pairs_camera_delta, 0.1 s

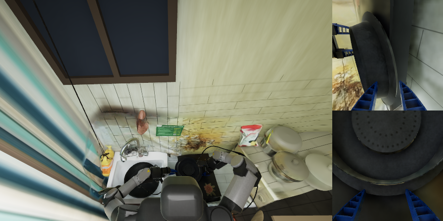R 313 514 1199, -32 64 70, 6 -73 68, 64. L 74 526 1193, 87 18 46, -44 68 58, 34. Camera 1337, -3 -68 -73

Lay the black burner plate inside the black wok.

R: position x=+0 y=+0 z=+0 rotation rx=+0.0 ry=+0.0 rz=+0.1 grip=-1 | L: position x=+13 y=+4 z=+6 rotation rx=+0.1 ry=+0.0 rz=+0.2 grip=-1
